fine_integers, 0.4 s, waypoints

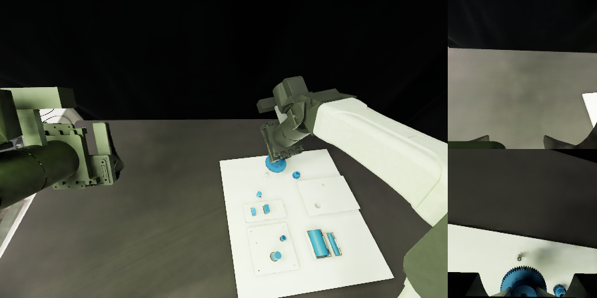R 419 -158 86, 34 7 -94, 24 -97 1, 30. L 333 245 234, 74 -1 -67, -1 -100 0, 72. Camera 142 13 564, 56 -3 -83, -5 -100 0
41891,-15834,8592,-30380,-3655,-5391,3026,33336,24530,23424,28663,-213,12756,7221

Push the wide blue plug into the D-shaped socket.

40848,-14442,6878,-30311,-4055,-5178,0,33336,24540,23419,28665,-209,12755,7221
